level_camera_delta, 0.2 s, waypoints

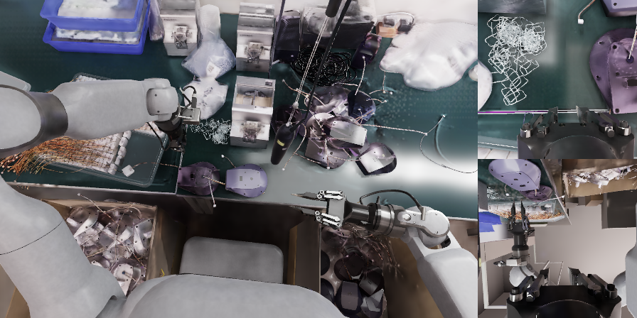R 139 681 137, -97 5 22, -22 -3 -97, 29. L -184 866 356, 3 100 -1, -6 -1 -100, 29. Camera 890, 0 94 34, 100 0 0

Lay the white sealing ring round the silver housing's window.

R500500500500500500501 L493495526501507499499
